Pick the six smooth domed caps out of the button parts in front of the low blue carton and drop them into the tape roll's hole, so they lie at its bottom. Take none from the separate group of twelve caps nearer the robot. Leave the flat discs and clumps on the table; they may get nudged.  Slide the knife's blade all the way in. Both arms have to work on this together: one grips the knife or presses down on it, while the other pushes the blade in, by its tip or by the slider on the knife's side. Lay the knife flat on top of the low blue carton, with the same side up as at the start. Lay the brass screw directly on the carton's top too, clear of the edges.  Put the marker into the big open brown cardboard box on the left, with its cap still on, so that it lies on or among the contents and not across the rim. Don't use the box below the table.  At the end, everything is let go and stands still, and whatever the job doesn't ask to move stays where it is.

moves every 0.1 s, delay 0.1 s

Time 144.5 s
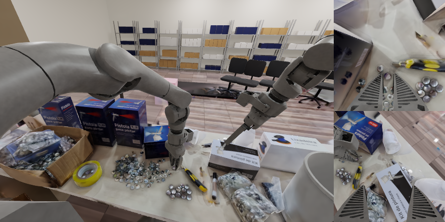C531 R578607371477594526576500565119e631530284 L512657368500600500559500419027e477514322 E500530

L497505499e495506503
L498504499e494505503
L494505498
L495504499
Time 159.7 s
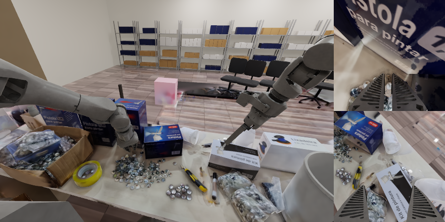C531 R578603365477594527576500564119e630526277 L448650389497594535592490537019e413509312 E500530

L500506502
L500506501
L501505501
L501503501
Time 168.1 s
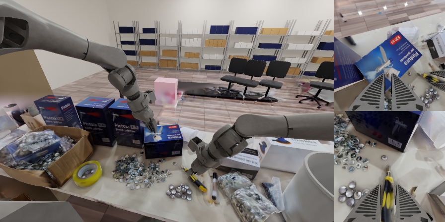C531 R530650351478592531582500558041e618546290 L483613387527594523582490444017e426483311 E500530

R500509498
R500509498
R500507498
R500504498500499500493
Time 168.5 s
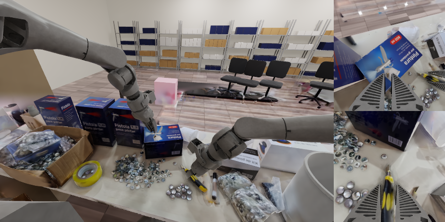C531 R530653351478592531582500558041e617547290 L483613387527594523582490444017e425483311 E500530

R500503498500499500493
R500503497499500500486
R500502497499500500486
R500502497499500500486
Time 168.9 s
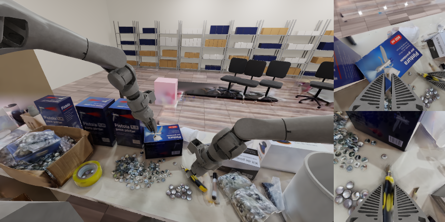C531 R530653351478592532581500558027e617547290 L483613387527594523582490444017e425483311 E500530

R500502497499500500486
R500502498499500500493
R500502498499500500493
R500502498499500500493
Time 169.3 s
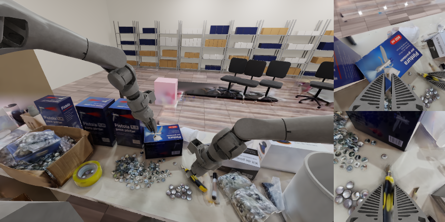C531 R530653351478592532581500558027e617547290 L483613387527594523582490444017e425483311 E500530

R500502497
R500502497
R500502498
R500502498
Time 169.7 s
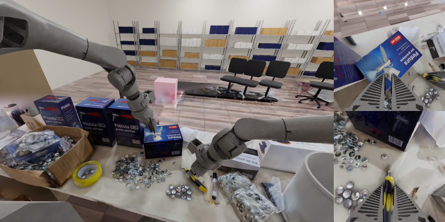C531 R530653351478592532581500558027e617547290 L483613387527594523582490443017e425483311 E500530

R501502497
R501502497
R500502497
R500502497
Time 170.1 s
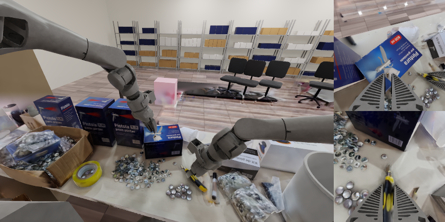C531 R530653351478592532581500558027e617547290 L483613387527594523582490444017e425483311 E500530

R501502497
R501502497
R500502497
R500502497
R501491497 L500501495496498498493
R501481497 L501502490493497496493
R499468503501498500490 L501503486491496495491
R498460507502497500490 L502503483490495494493
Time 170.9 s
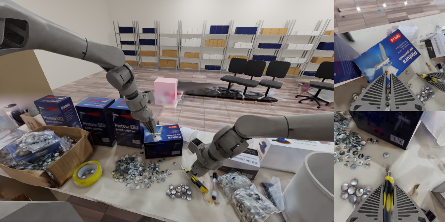C531 R530649349478593529581501559027e618546290 L483613385529594518583484447006e425484311 E500530

R499463507501497500490 L501503484491495494500
R496467508501491500490 L501503481488494493500
R491468508502484500490 L501504476485493492500
R491470511502482499490 L500505475484492492500
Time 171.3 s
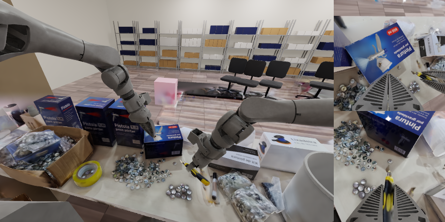C531 R528637349474593527574502567027e619540292 L484613377538592506585468458000e425487312 E500530

R490473510501482499490 L501505474484492491500
R490474509502482500490 L502505476486493492500
R490474508502482500490 L502505478488494493500
R490474507501482500490 L506505483492496496500
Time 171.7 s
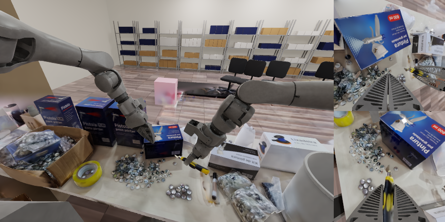C531 R524627351468593520555501584027e616534297 L485614367548587492584451475000e425492314 E500530

R489473508501482500490 L509505487495497498500
R490475508501484500490 L510505490
R491478507501487500490 L510505494e506497501
R495485505501491500490 L507503497e506496501
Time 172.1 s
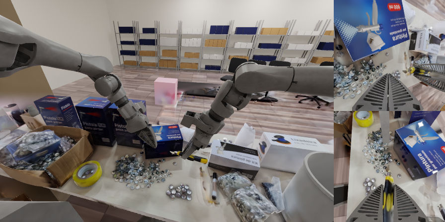C531 R520618352464593511531501595027e614529301 L487617361551585487583447482000e424493314 E500530

R495488505501494500490 L511499499
R496490505501495500490e498486504 L511500498
R496492505502495500490e499486503 L508502498
R497490508502497500490 L505501500
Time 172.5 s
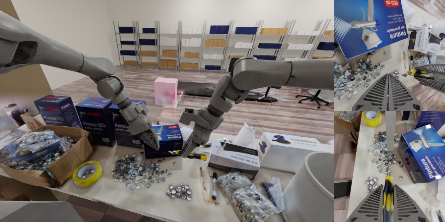C531 R519616352464593508524501597027e613526302 L491617360551585487583447482000e425492314 E500530

R498493506 L505501500
R499497505 L506502500
R500498503 L507502499
R500498503 L507502499
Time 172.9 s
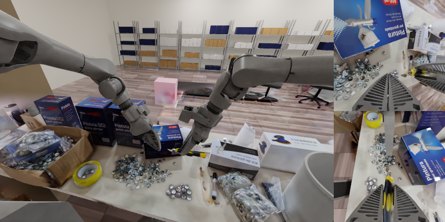C531 R518615353463593507522501597027e613524303 L493617359551585487583447481000e426492314 E500530

R500498503 L505501500
R499499502 L502501501
L501500502
Re501495499 L501500502
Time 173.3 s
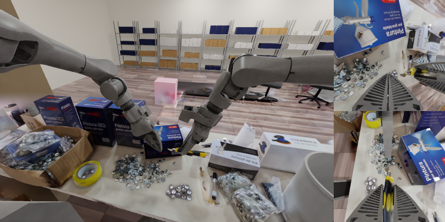C531 R518614353464593508522500598027e613523303 L494618358551585487583447481000e426492314 E500530

Re502495499 L501500502
R499497502 L501501502
hold
hold
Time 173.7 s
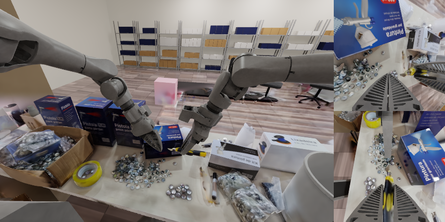C531 R518614354464593508522500598027e613522303 L494618359551585488583447481000e426492314 E500530

hold
hold
hold
hold
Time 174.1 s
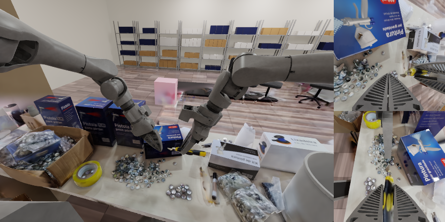C531 R518614354464593508522500598027e613522303 L494618359551585488583447481000e426492314 E500530

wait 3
L508501499
L516502497
L512501497
L508500497
L509500498
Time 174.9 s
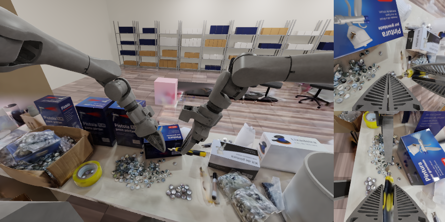C531 R518614354464593508522500598027e613522303 L498618358551585488583447481000e428492315 E500530

L511499498
L511499498
L508499498
L507498499
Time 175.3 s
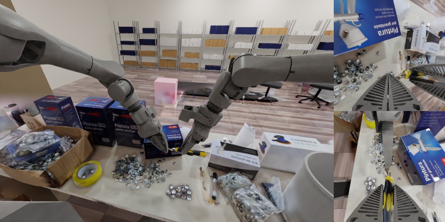C531 R518614354464593508522500598027e613522303 L501619357551585488583447481000e429491315 E500530

L508498499
L508498499
L507498499
L506498500
